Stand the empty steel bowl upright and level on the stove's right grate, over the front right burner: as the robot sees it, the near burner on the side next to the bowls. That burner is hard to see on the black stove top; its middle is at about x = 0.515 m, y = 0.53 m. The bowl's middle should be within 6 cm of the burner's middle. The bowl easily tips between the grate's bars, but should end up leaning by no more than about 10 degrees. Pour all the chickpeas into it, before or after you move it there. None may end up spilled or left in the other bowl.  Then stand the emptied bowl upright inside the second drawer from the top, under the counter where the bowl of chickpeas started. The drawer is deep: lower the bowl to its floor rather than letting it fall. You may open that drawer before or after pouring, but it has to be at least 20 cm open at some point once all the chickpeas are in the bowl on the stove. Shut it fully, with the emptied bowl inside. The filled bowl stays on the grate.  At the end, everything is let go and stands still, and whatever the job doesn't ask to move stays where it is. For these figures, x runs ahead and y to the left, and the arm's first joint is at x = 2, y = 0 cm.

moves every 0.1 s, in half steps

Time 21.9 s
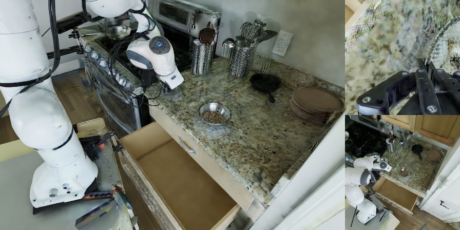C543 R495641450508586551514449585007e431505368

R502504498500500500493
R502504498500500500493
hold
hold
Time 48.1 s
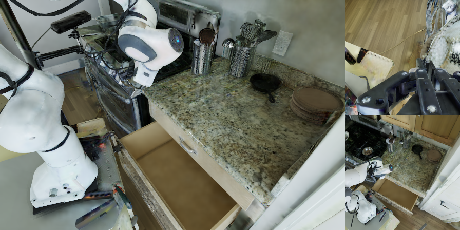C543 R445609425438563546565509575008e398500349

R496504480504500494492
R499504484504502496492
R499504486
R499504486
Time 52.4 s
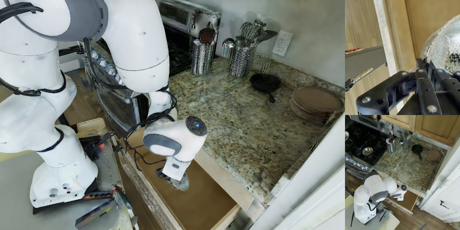C543 R493683350476597510588518543008e459516338

R575614512518458477492
R572618525520452476492
R573622530522450474492
R571622533522448472492
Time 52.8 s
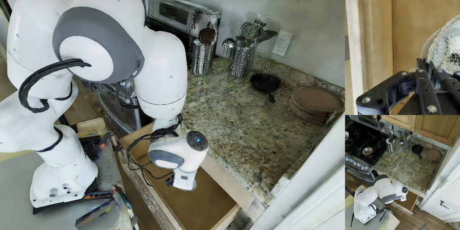C543 R501695352483598514580505559008e471527333

R571624535524446472492
R571624535524446472492
R571624537524446472492
R573624536524448470492
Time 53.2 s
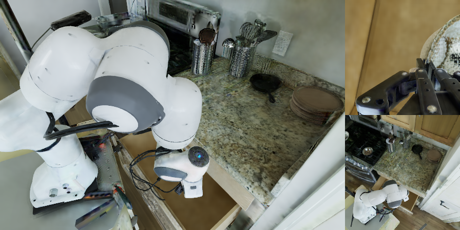C543 R511712356491597523560487579008e481547323

R571624539524448470492
R571624541524448470492
R569622539524450470492
R567620539522452470492e497668432
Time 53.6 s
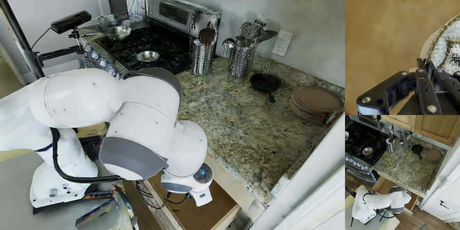C543 R520727360497595532537471588008e484566314

R559612536520458474492
R551604532518464479492
R542592529515470483492
R536582529511474487492e487610491
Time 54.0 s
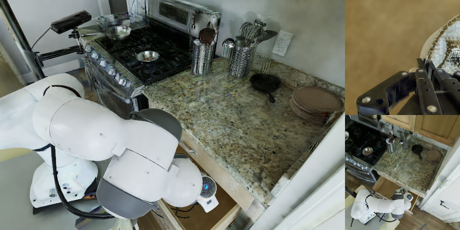C543 R528739363501591540520460589008e482584306

R528570528507478489492e492590505
R522562528505480492492
R514548523504486494492
R506540520502488496492
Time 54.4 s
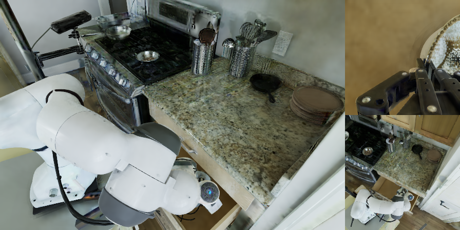C543 R533746365502590543513457589008e481593306

R497530514502490498492
R491524513500490498492
R489520511500492500492
R487518511500492500492
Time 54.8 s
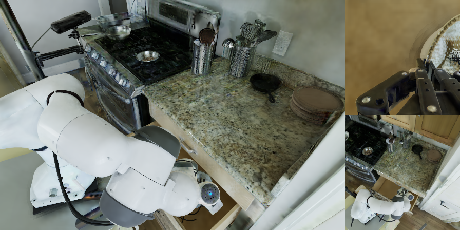C543 R534747366503590543512457589008e480596306

R485514511500492500524
R485512511500492500524
R485512511500492500523
R483512509500492500515
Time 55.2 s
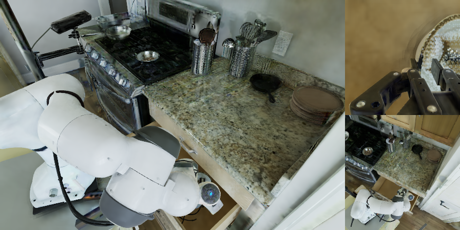C543 R534748366502590544512456589025e480596306

R485512509500494500506e505504512
R488510507e505502512
R494506502
hold
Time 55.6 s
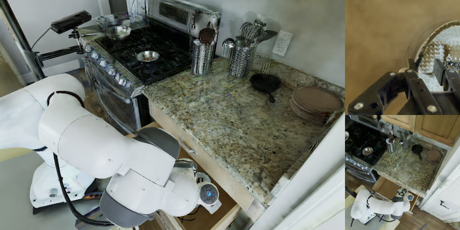C543 R532749367501590545509456589032e480597306

hold
R504500498
R504500496
R502498496
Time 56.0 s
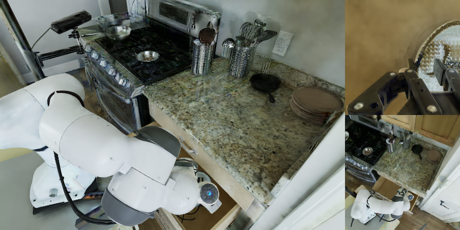C543 R532749368501590544509456589032e481597307

R502498494
R500498494
R500496494
R500496496
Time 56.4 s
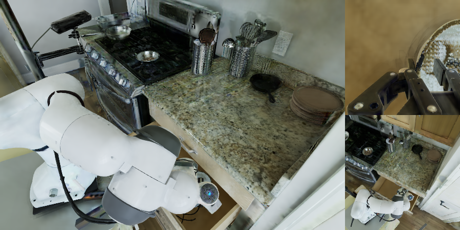C543 R532750367501590544509456589032e481597307

R498496500
R496496502
R496498502
R494498502
R496498500
R496498500
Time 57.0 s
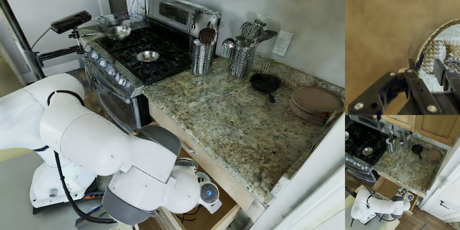C543 R532749367501590544509456590032e481597308

hold
hold
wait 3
R500492494
R499484490
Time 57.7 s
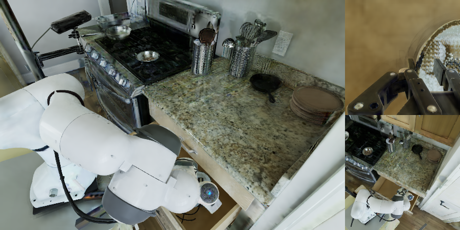C543 R532749367501590543509457590032e481596307

R498458476496498498500
R497436466494498494500
R494408454483492489495
R490386449475488484495
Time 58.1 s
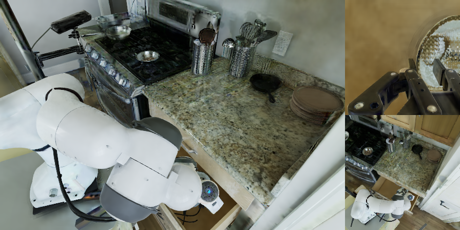C543 R533742362505592540505460592029e482587308

R486370445462482481492
R482356447454478477500
R472354444454478481492
R461356441457482487495
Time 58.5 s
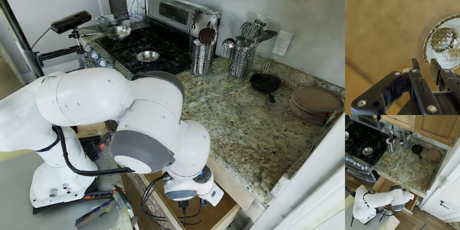C543 R532724352514597521493480598020e486564321

R442368424462488499493
R427384411466494507500
R414396402471498514495
R408406399475500518500
